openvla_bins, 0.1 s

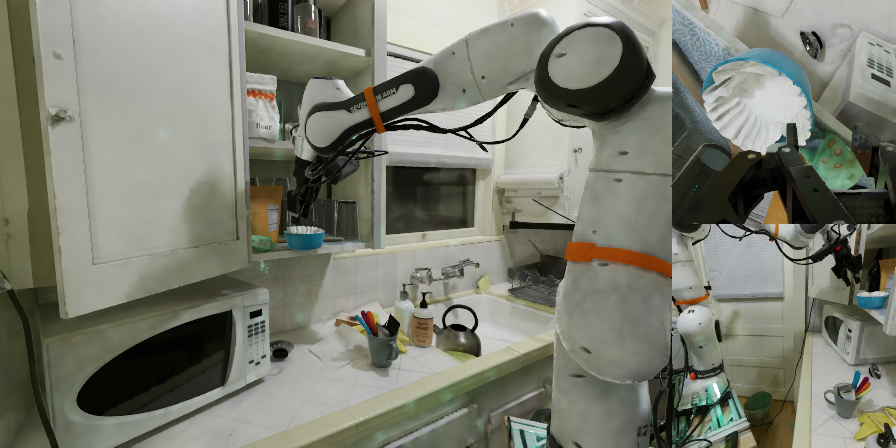R -94 -18 858, -21 85 48, -41 37 -84, 45. Camera 519, 0 -100 -9

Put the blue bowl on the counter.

125 136 134 128 128 128 131
